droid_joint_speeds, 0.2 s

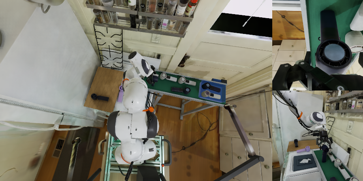R joints 15 14 -16 -116 -34 119 117, 561 -130 197, -9 -54 -84, 99 -16 0, 86. Camera 132 -7 1152, 31 3 -95, 6 -100 -1

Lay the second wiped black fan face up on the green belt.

[0.03, 0.00, -0.04, 0.00, 0.01, 0.00, -0.02, 0.01]
